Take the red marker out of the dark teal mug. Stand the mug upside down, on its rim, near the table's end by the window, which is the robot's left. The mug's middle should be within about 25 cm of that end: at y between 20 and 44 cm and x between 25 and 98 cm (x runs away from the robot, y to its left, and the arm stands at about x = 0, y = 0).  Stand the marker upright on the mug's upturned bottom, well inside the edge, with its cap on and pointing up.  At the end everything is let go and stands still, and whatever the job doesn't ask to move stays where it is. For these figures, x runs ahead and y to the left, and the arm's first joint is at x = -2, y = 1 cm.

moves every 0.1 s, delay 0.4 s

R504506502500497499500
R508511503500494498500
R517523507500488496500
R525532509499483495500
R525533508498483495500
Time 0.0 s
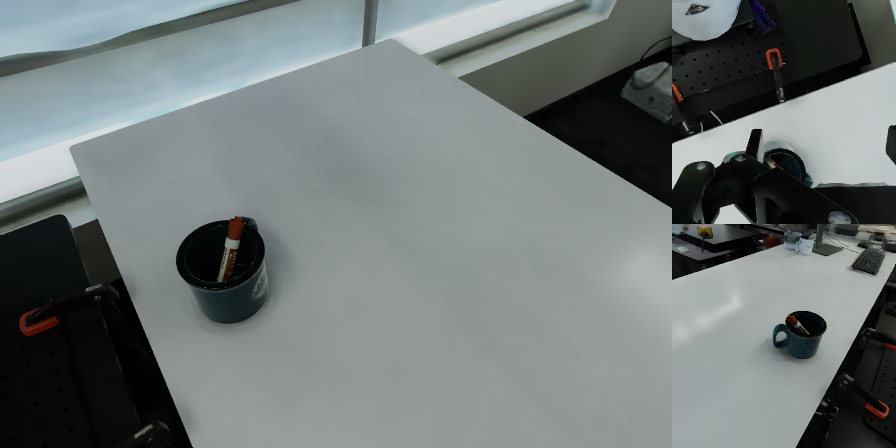C549 R435542322474596505473487595087e356464249

R526536509498481495460
R528537510498480495460
R527534509499481495460
R528535510499480494460
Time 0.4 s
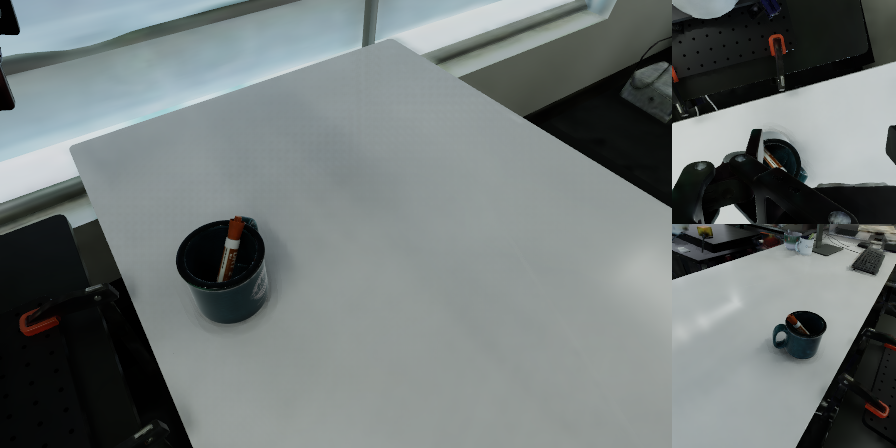C549 R439547324477597504464488592087e360462250

R529536510500479494465
R527534510500481494475
R528536510500480494485
R529537510501479494495
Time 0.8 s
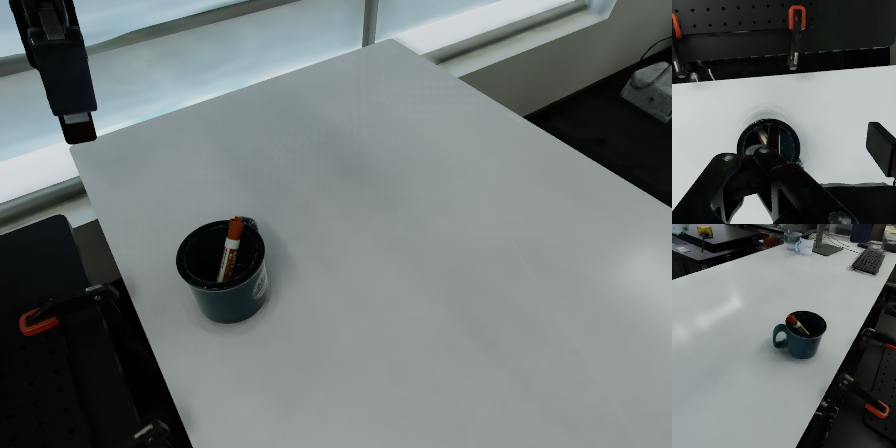C549 R447558326481598500448490585060e369456255

R527534510501481495500
R528536510501480495500
R528535510501481495500
R527534510501481495500
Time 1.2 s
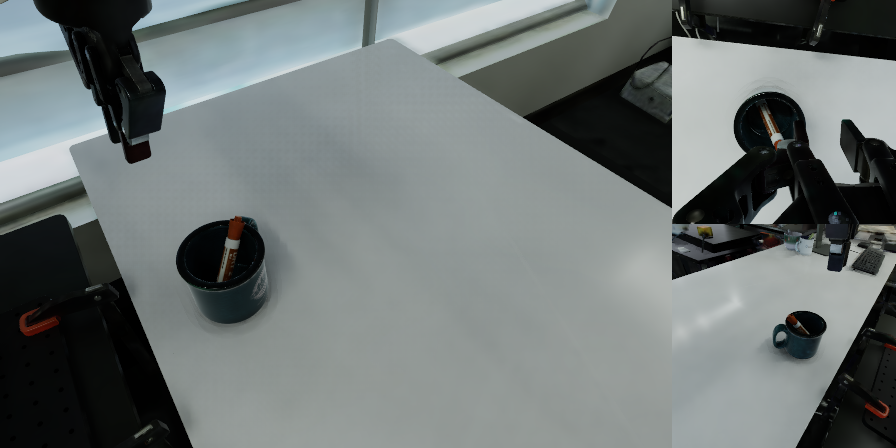C549 R453566329487599498435493575029e377452261

R520525507501486497500
R518521506501488497500
R517516506501489497500
R518513506502490497500
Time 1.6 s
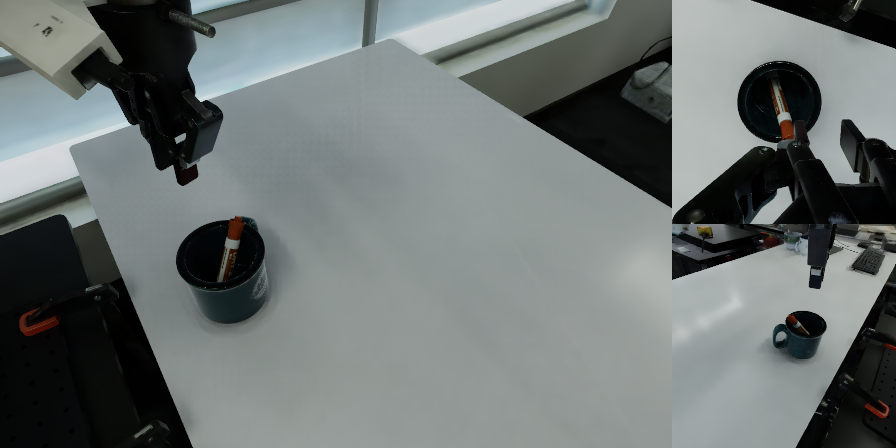C549 R461576332493600497421496562030e387450268

R516512506501491498500
R515510505501492498500
R514509505501493498500
R513508505501493498500
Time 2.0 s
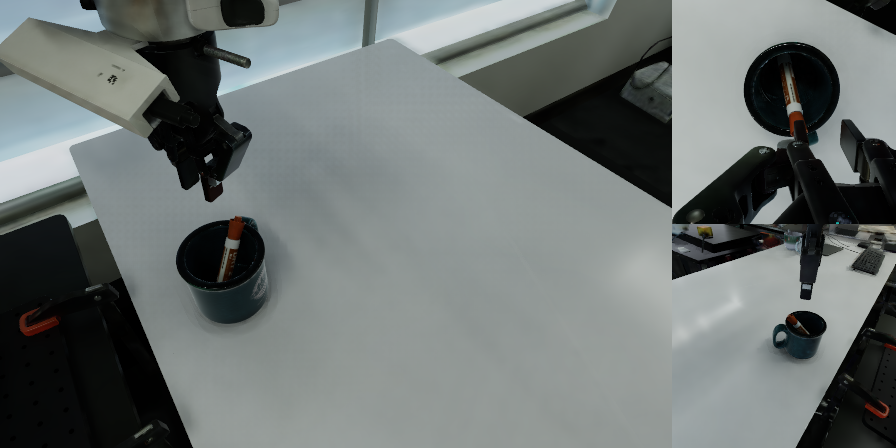C549 R465585334497600498414498551030e395449274

R512507504501493498500
R512507504501494498500
R511505504501495498500
R509503503500496499500
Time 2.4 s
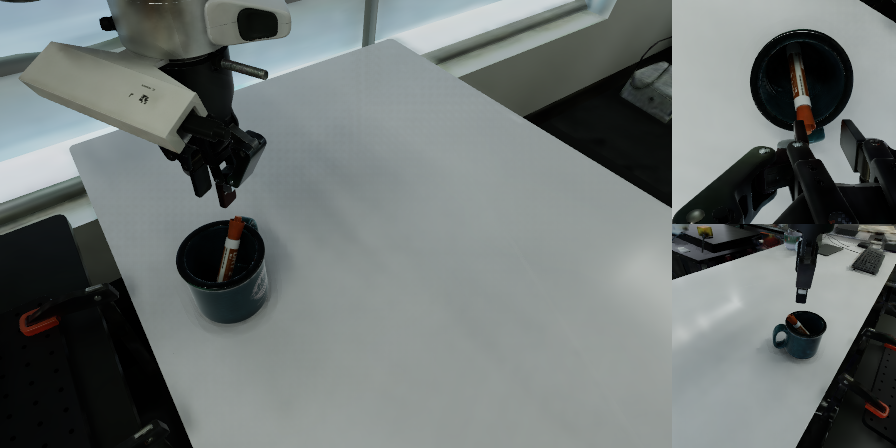C549 R468588335498600499411499545030e399449277

R508501502500497499500
R507499502
R507499502
R507499502
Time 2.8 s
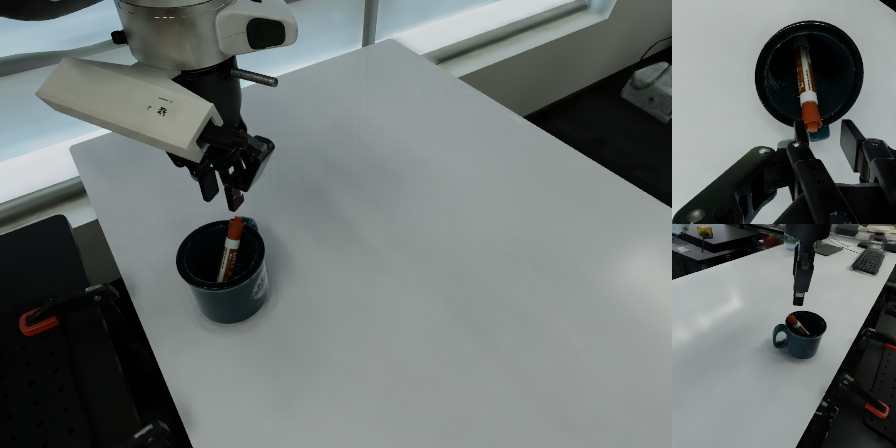C549 R470590335499600499409499542030e401449278

R505499501
R504500501
hold
hold
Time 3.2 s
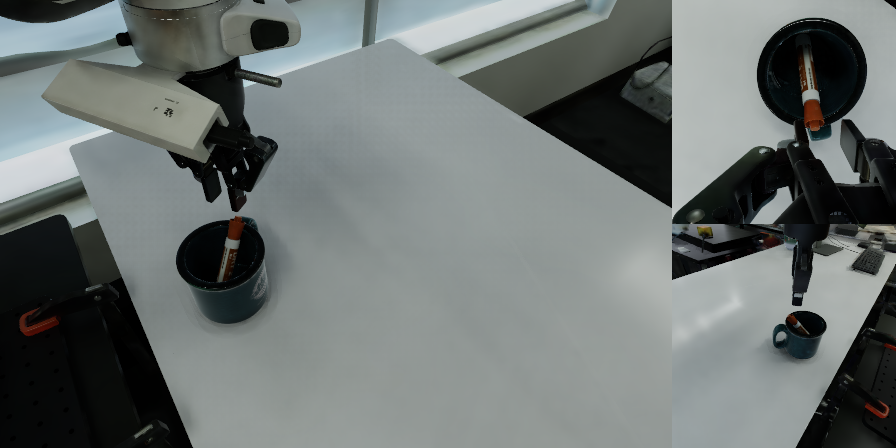C549 R470591336499600499409500541030e402449279

hold
hold
hold
hold
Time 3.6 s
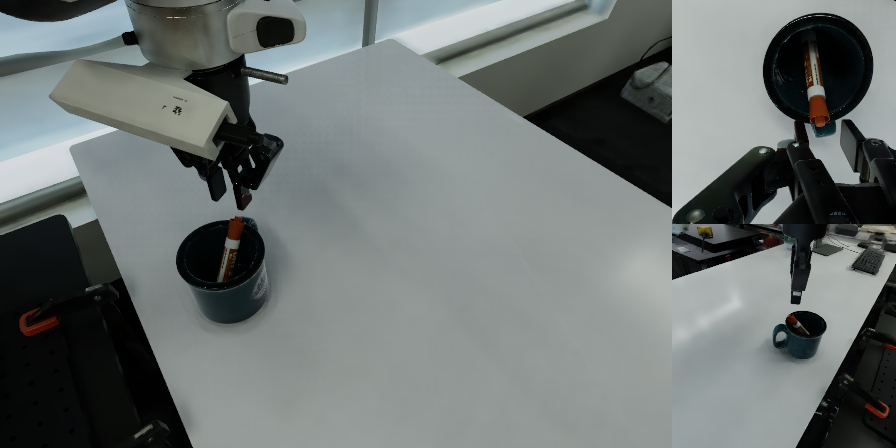C549 R472590336500600499408500540030e403449279

R497505496
R495511493500499500500
R490524488
R486535482500498500500
R487532484
R490536487
R494538491
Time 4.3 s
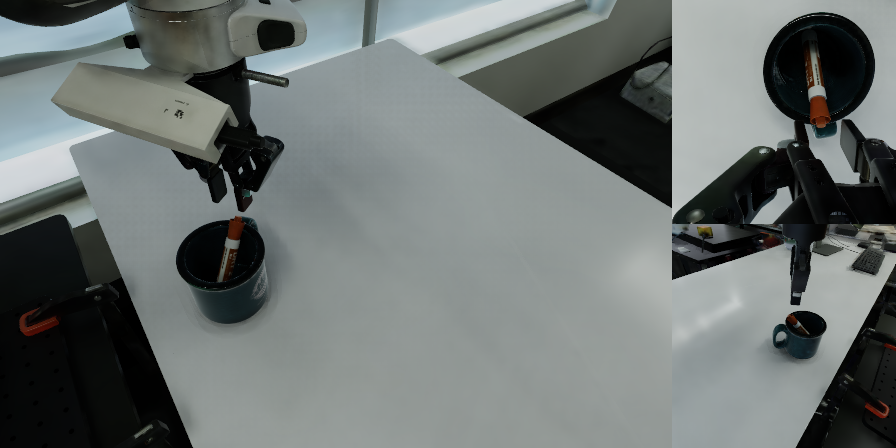C549 R472592336500600500408500539030e404449280

R496538494
R497538495
R498532496
R499526497
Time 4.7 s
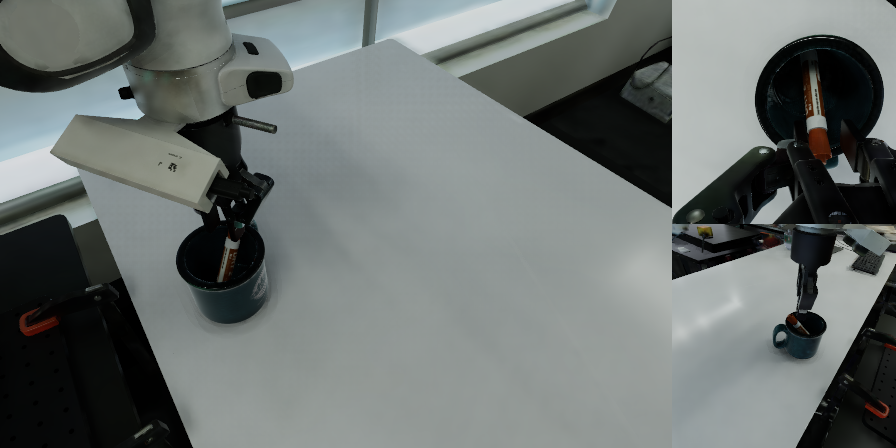C549 R469601332500600500407500538030e409450284

R500516498
R501508499
R501502500
hold
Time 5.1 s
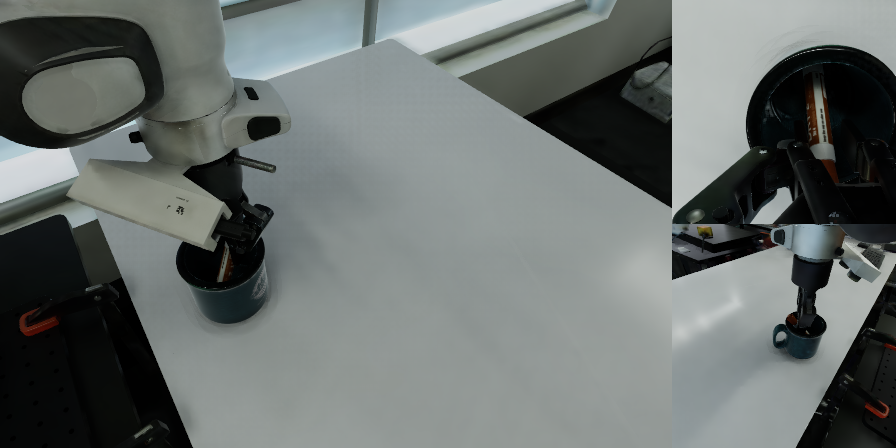C549 R468611331500600500407500538030e417453290

hold
hold
R500499499500500500470
R500499499500500500470
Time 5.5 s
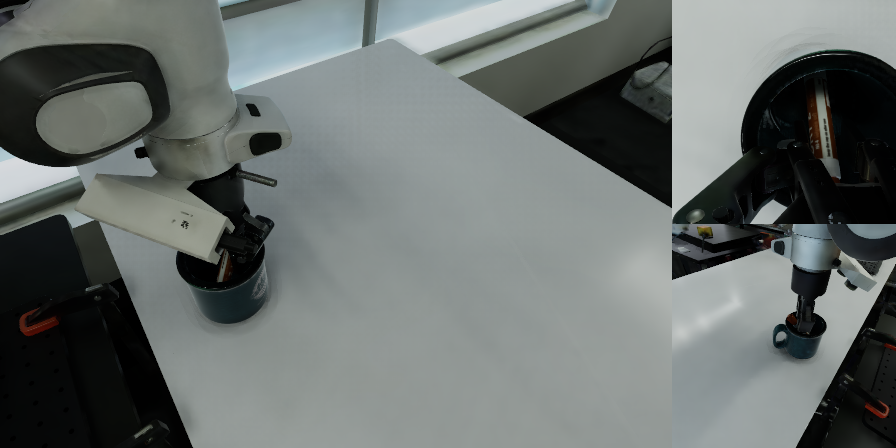C549 R468614331500600499407500537030e420454293

R500499499500500500472
R500499499500500500482
R500499499500500500483
R499499499500500500483
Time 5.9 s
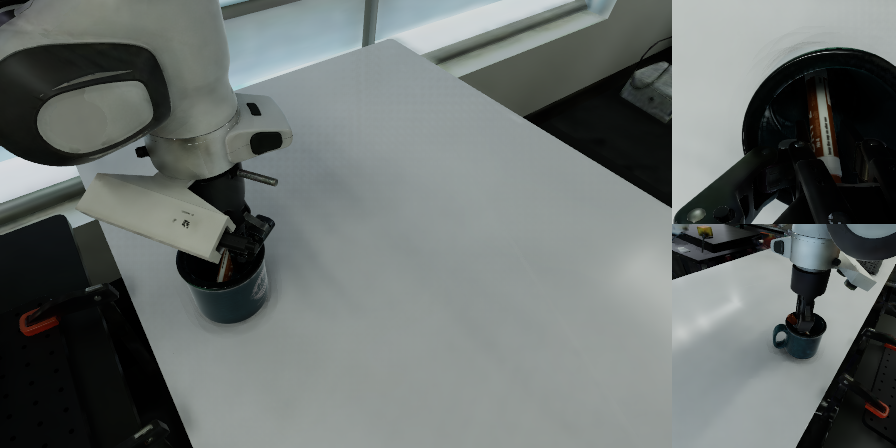C549 R468614331500600499407500537023e420454293

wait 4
R499491500
R499483501
R500464502
R498448501
R498437502
R498433502
R497444501
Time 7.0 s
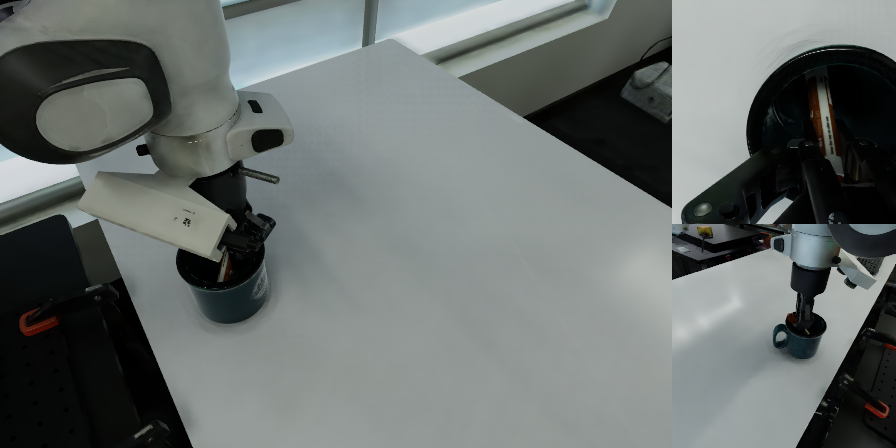C549 R469613331501600500407501538017e418453291

R496457500
R495475499
R495488498
R495496498
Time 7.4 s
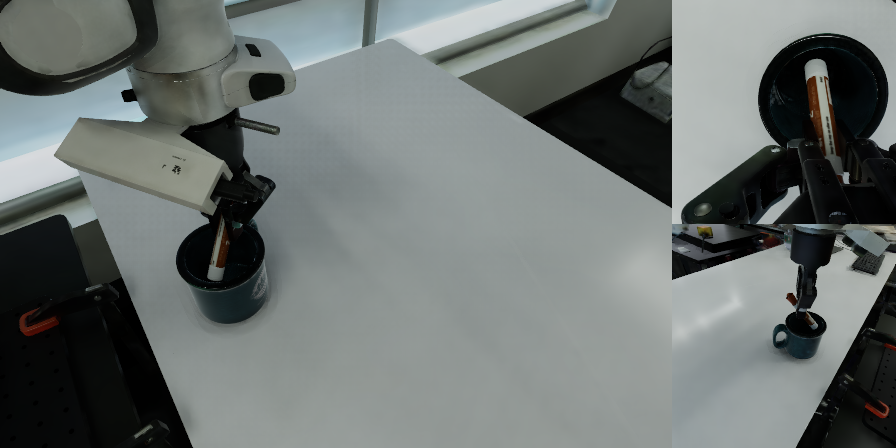C549 R470598333500600500407500538017e407450282

R495499498
R495500498
R495499499
R496499499
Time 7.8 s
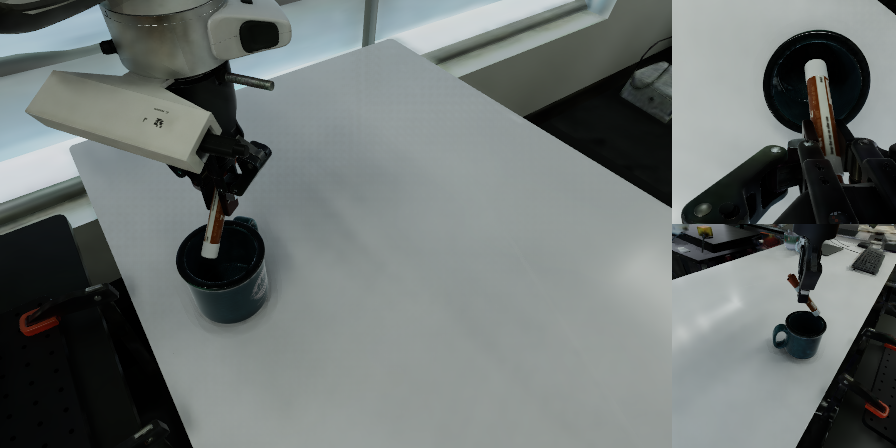C549 R470590333501600501407501537017e399449276

R498499500
R499498501
R500498501
R501498501
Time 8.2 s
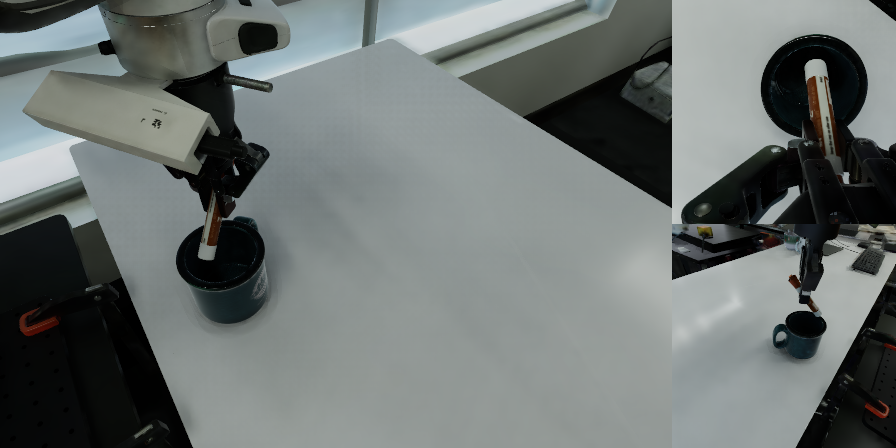C549 R469590332500600500407500537017e399449276

hold
hold
hold
hold
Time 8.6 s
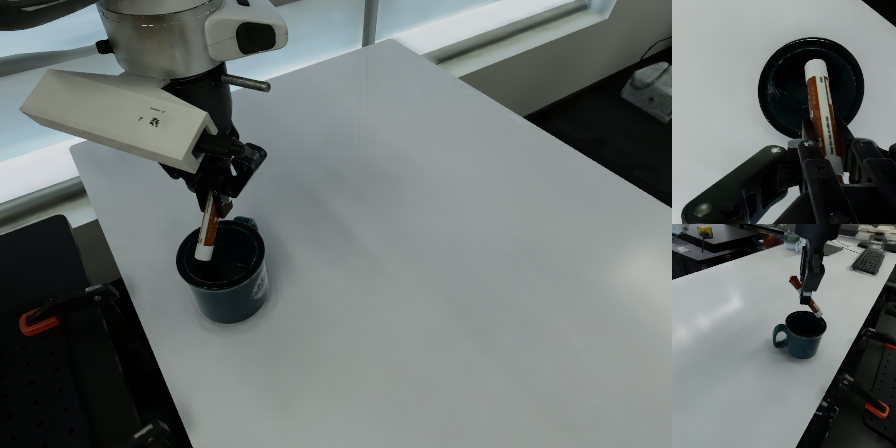C549 R468590332500600500407500537017e399449276

hold
R505500508502500500490
R510500515504500499490
R517500528508500498490
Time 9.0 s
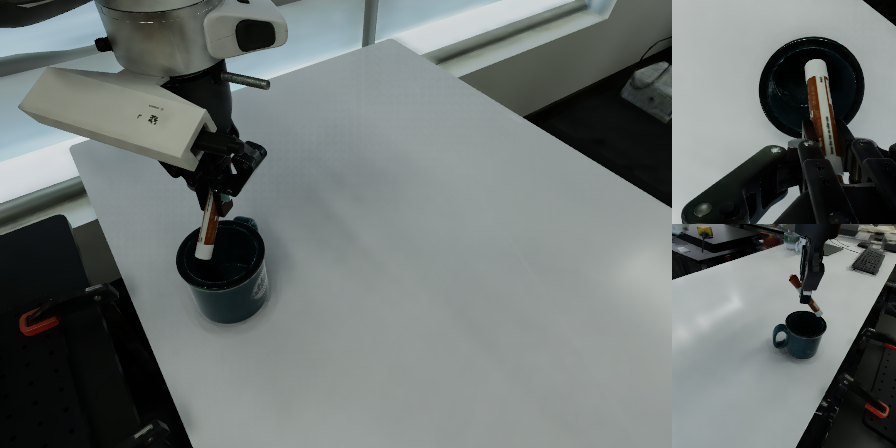C549 R468590332500600499407500537017e398449276

R523502538511501497490
R528505545513500496490
R532508546513500496490
R535510546513499495490
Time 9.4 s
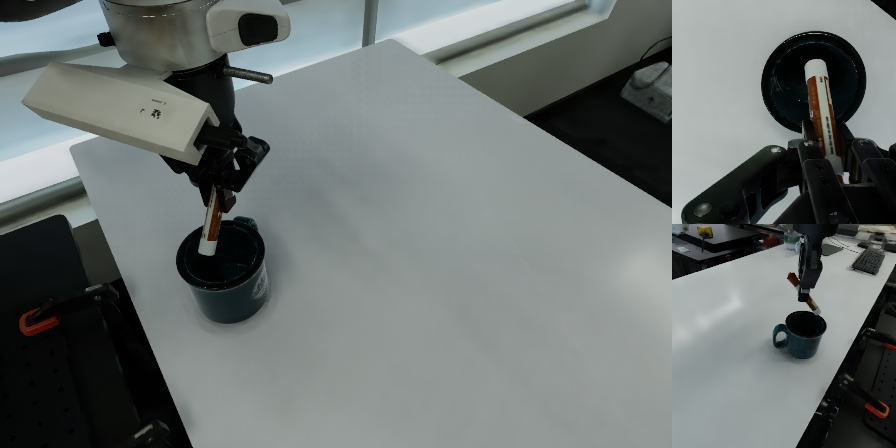C549 R470588334501600501407501538017e399449276

R537510545513499495490
R530511534510499496490
R531513533509499496490
R533514534510500495490
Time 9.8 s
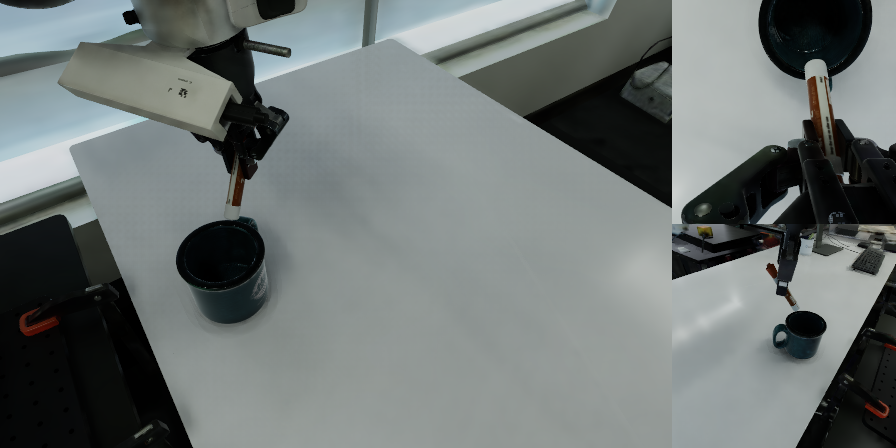C549 R474586344505599510408500539017e402449278

R536515539511500494490
R531515530508500494490
R532519531507499494490
R533522532508500493490
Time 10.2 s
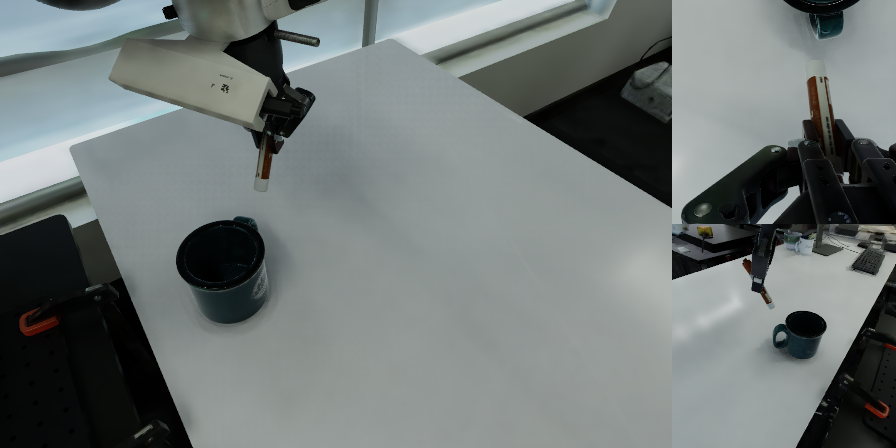C549 R482586357508597522408498540017e408450285

R536524536510500492490
R532523526507500493490
R534527525506501493490
R537528525506501493490
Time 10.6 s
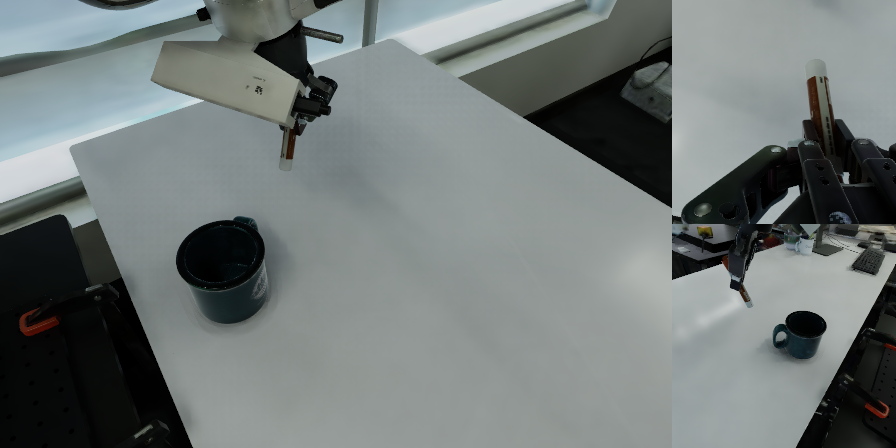C549 R488587367511594532408497540017e414452292

R539529529508502492490
R534528521506501493490
R535531521505502494490
R536533522505502494490
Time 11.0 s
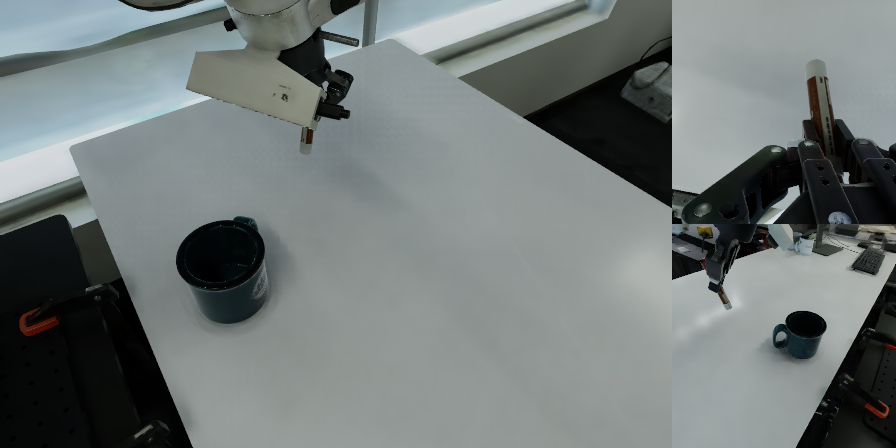C549 R494590379515590542408497539017e421456299

R537534526506503493490
R531532518504503494490
R531537518503503494490
R530540516502503494490
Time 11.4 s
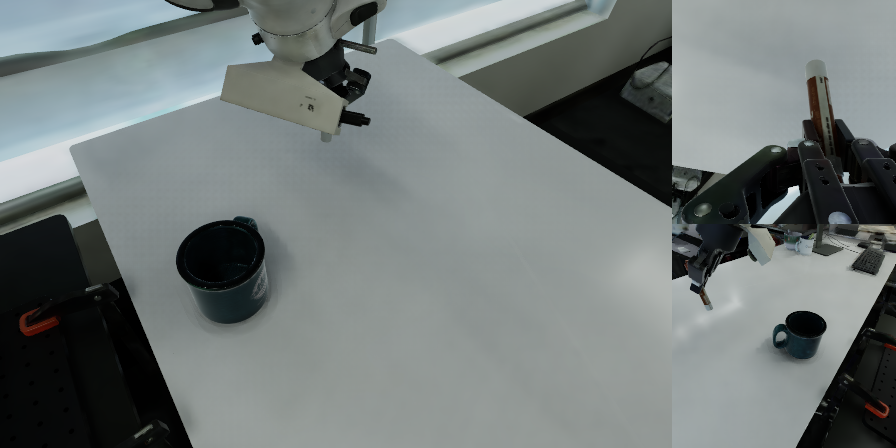C549 R501592389518584551408496539017e431462304

R526539513501503495490
R520544507499502496490
R514546501497501497490
R509546495496501498490
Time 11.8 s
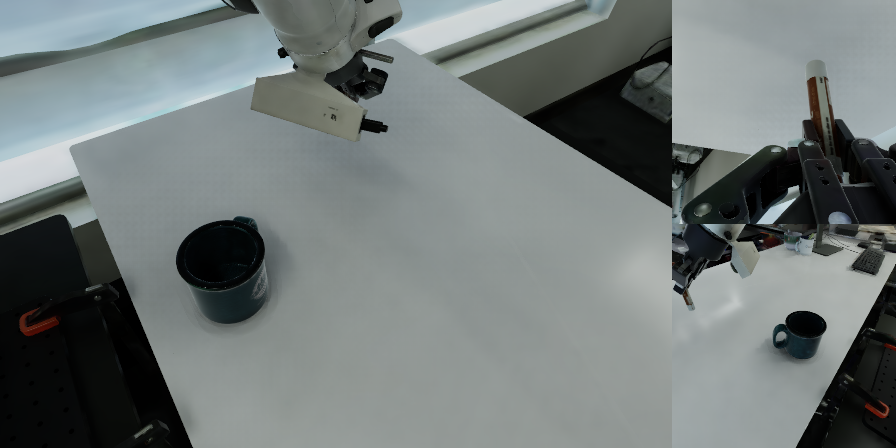C549 R508595399523577560408496540017e440469308

R506542491496501498490
R504539489495501499490
R502536486495501499490
R501535485494501499490
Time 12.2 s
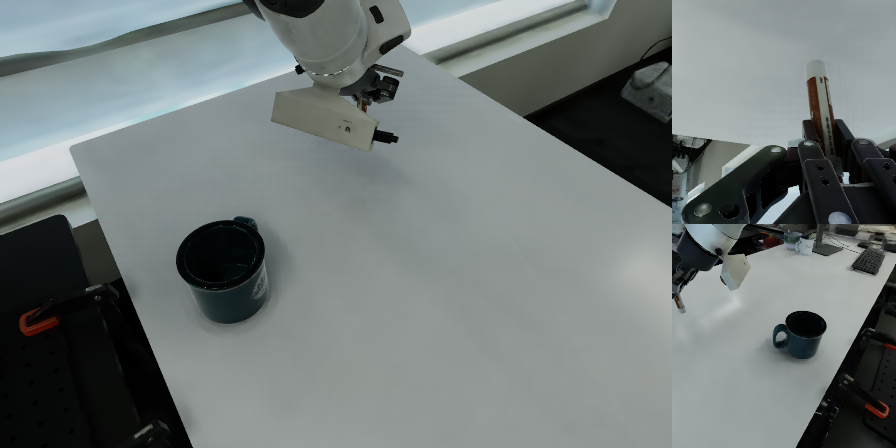C549 R513601405526573563409497541017e444476313

R500533485494501499490
R500534484494501499490
R500534484494501499490
R500533484494501499490
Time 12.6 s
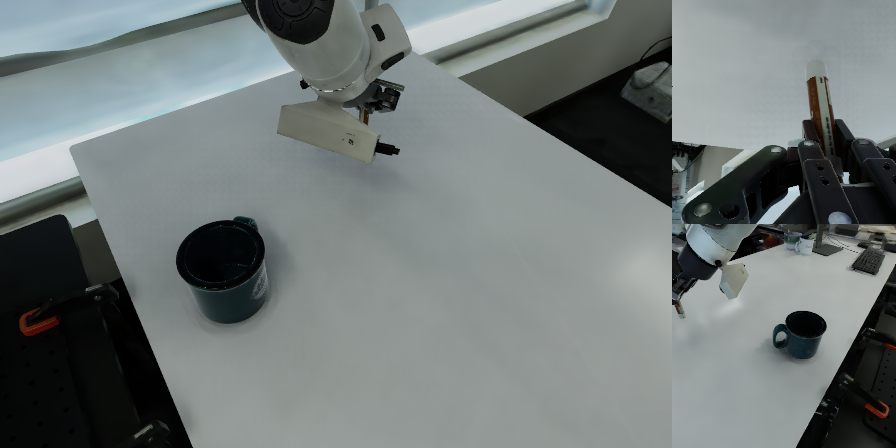C549 R514605406526572564409497541017e445479316

R500531483494501500490
R499528483494501500490
R499526483494501500490
R499525483494501499490
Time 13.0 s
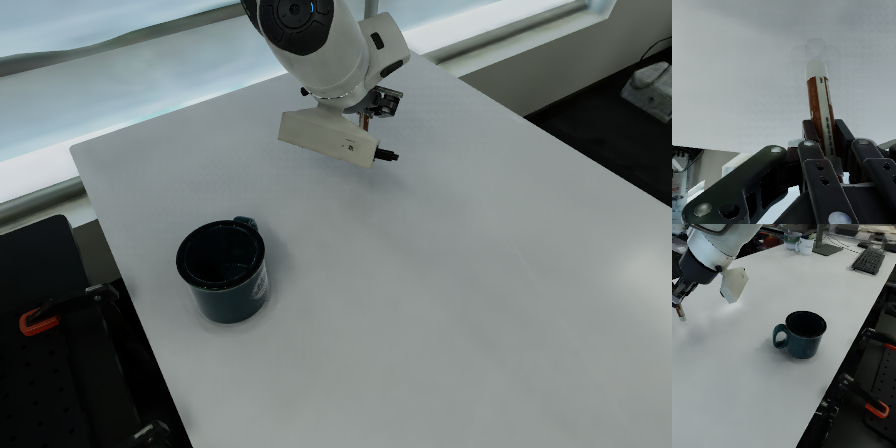C549 R514608406526572564409497541017e446480317

R499525483494501499490
R499523485494501500490
R499517489495500500490
R500508493497500500490
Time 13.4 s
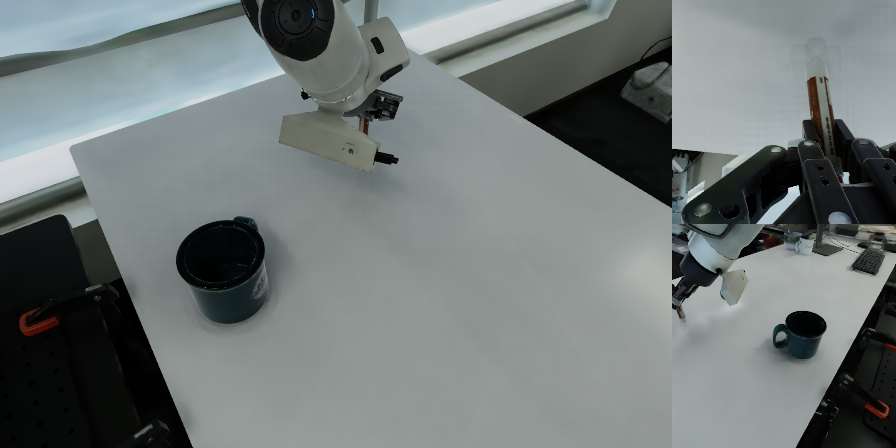C549 R515609406526572564409497541017e446481318

R500503495
R500503495
R500503495
R499503496
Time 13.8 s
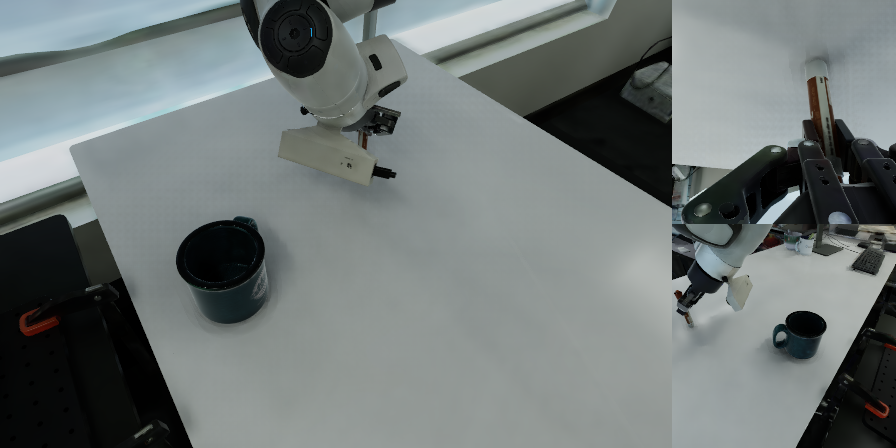C549 R514614403527574562409498541017e447483319

R499503497
R498503498
R498503498
R498503498
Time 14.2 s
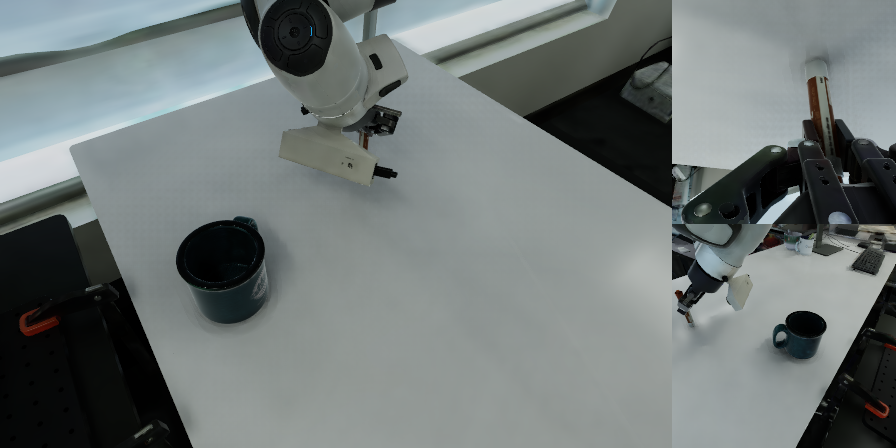C549 R515614403527575561409499541017e447483319

R498503499
R498503499
R498503499
R498503499
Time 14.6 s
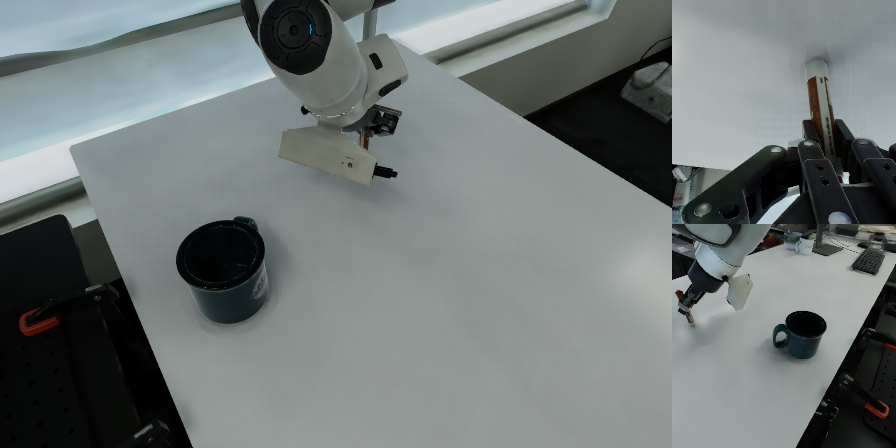C549 R515614402527575560409500541017e447483319

R498503499
R498503499
R498503499499500500516
R498503499499500500516
R498503499499500500516
R499499502501500500509
R502491506
R504486507
R504485507503500499500
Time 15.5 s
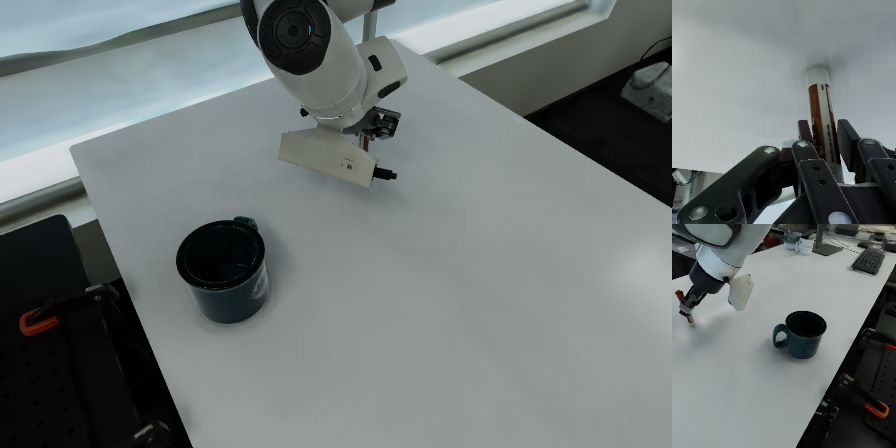C549 R515615402527576559409500541024e447483319

R503488505
R501491503
R499494501
R498498500
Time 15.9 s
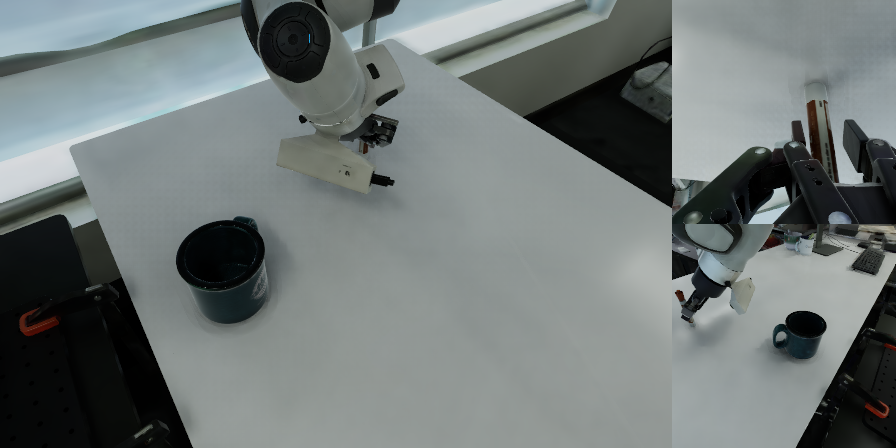C549 R514618401527577559409500541033e448485320

R495494495501500501523
R493488490500500501523
R489473480500501501521
R486459472500501501511
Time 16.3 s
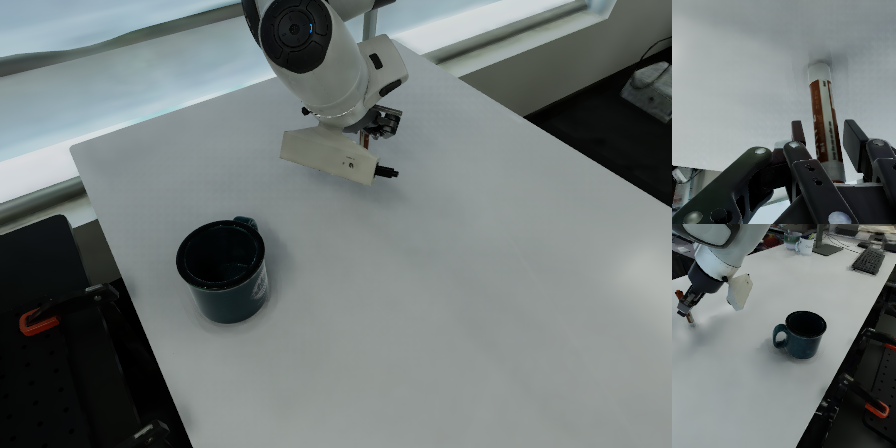C549 R515615402528575560409501541033e447484319

R479448465495500503500
R475446464492499505500
R476455469491500505500
R478465474490500504500
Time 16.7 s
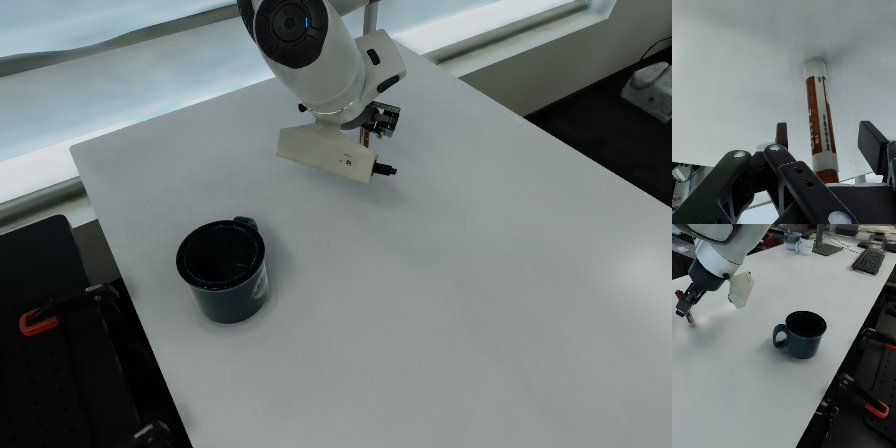C549 R514612401528575560409501541055e445480317

R477474477489500505500
R478478478487500506500
R477479479487501506500
R474479480484501507500
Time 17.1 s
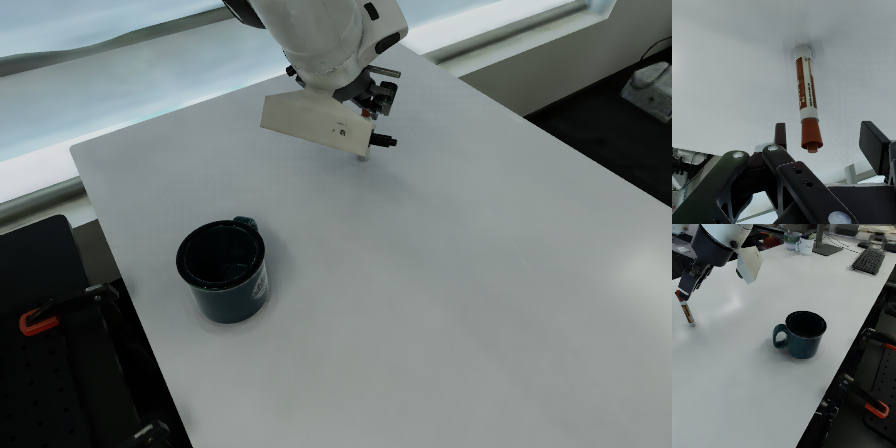C549 R509598394524579556408500539056e439469309

R479483483488501506500
R478482481484501508500
R479488481481500509500
R480491480478500509500
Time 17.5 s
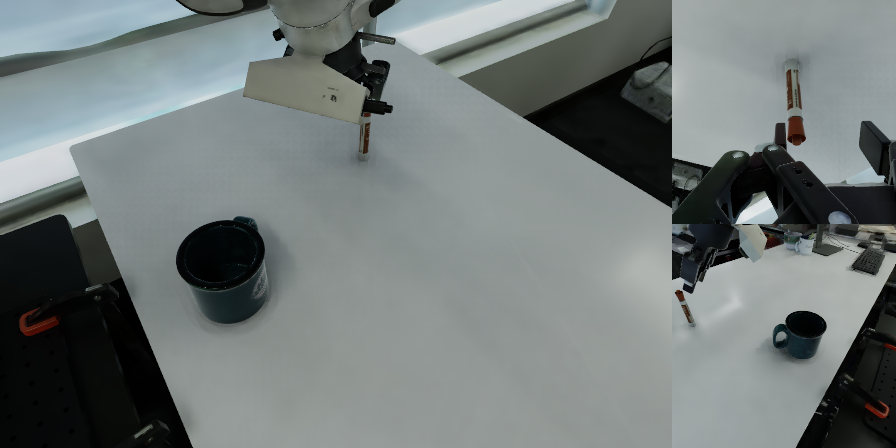C549 R505592389519587546407501537056e430463306

R482495482476500509500
R485497486476499508500
R488499489475499508500
R491500491475498507500
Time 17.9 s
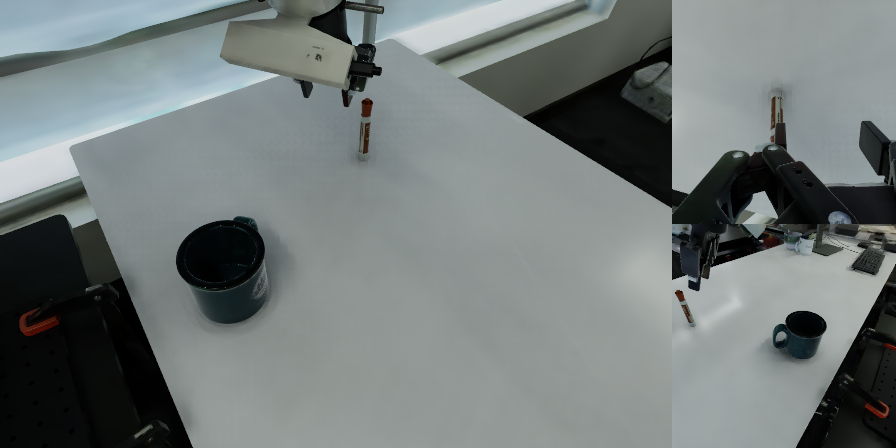C549 R498588384511595530406500534056e422458304

R493502493474498507500
R496505494474498506500
R497508495473498506500
R498509495473498505500
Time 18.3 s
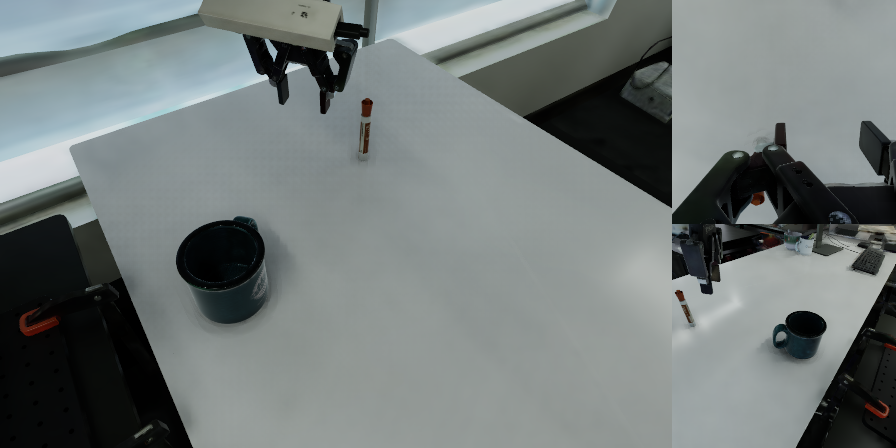C549 R489588378501600507405498532056e419458304

R498509496472497505500
R498509496472497504500
R498508497472497504500
R497508498473497503500
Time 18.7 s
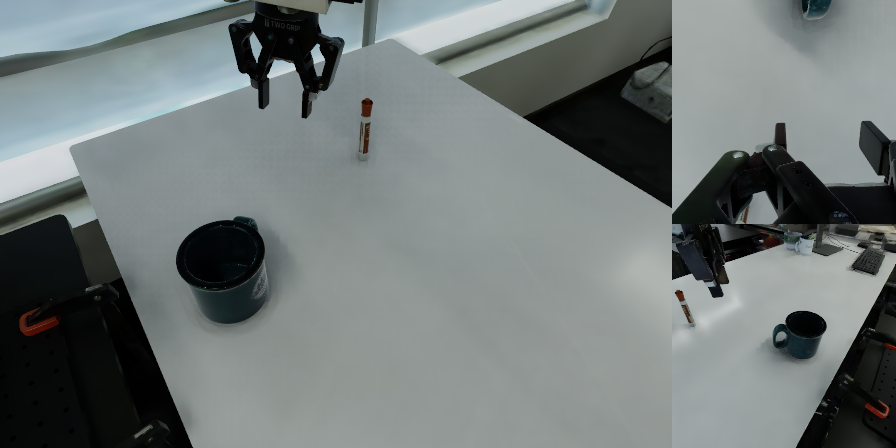C549 R484587374492599485404497529056e420459308

R497510497473497503500
R496512497472497503500
R496524495475497502500
R498534495479497501500
